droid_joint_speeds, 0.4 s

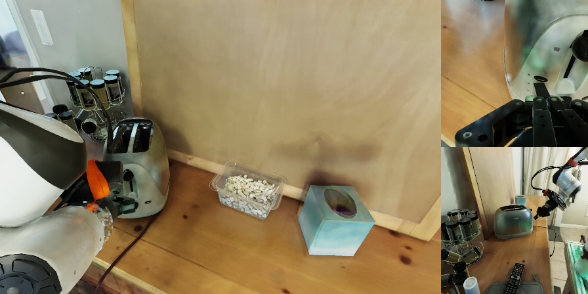R joints -29 -21 -28 -162 56 122 49, 332 -170 106, 66 49 -57, 59 -80 -1, 0. Camera 93 -550 549, 73 34 -59, 46 -89 5

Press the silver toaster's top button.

[0.07, 0.00, 0.04, -0.01, 0.09, 0.06, 0.01, 1.00]
